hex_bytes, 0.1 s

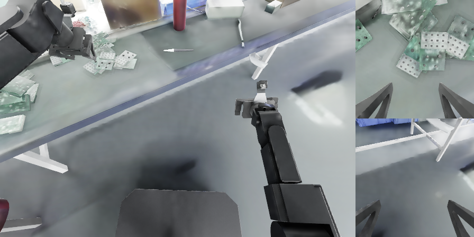R 308 519 381, 12 55 83, 99 -15 -5, 99. L -300 349 426, 2 94 33, 100 -1 -3, 68. Base. Camera 437, 2 87 50, 100 -2 0

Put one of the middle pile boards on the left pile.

80080080080080080002C8EC8B28527E782A8564D78008007FD
